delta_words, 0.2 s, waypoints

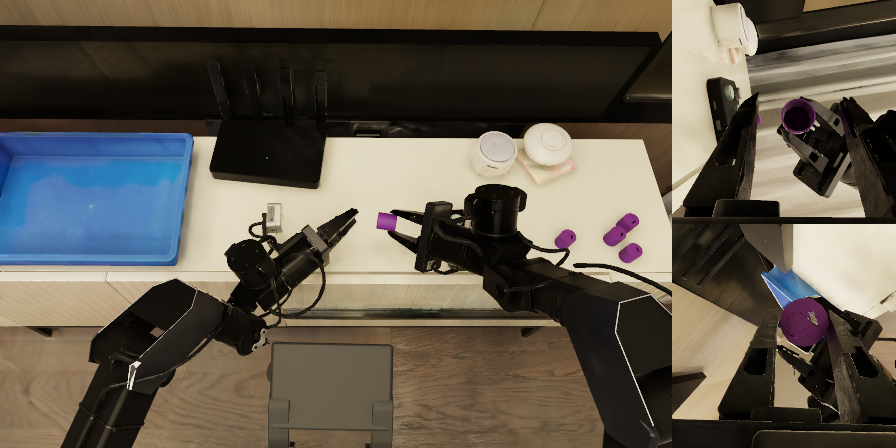R 110 734 361, -69 49 54, -12 65 -75, 27. L 35 740 371, 76 -11 65, -1 -99 -15, 46. Camera 854, 2 90 44, 100 -2 0

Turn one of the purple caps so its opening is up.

R right 0 tipaway 0 close 8 L right 9 down 1 near 1 tipaway 0
